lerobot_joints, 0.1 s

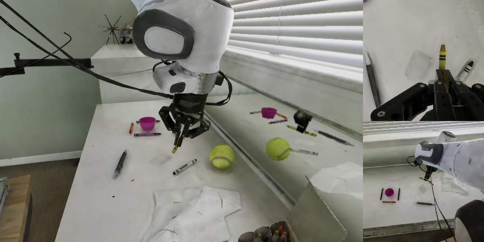R joints 10 11 -15 -128 28 130 107, 520 21 68, -6 33 -94, 75 -61 -26, 7. Camera 286 -483 344, 40 84 -37, 90 -43 0
{"j1.pos": 10.1, "j2.pos": 11.0, "j3.pos": -14.8, "j4.pos": -127.5, "j5.pos": 28.2, "j6.pos": 129.9, "j7.pos": 106.7, "grip.pos": 8}

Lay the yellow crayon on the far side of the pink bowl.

{"j1.pos": 10.0, "j2.pos": 10.4, "j3.pos": -15.3, "j4.pos": -126.4, "j5.pos": 25.4, "j6.pos": 127.0, "j7.pos": 109.1, "grip.pos": 0}
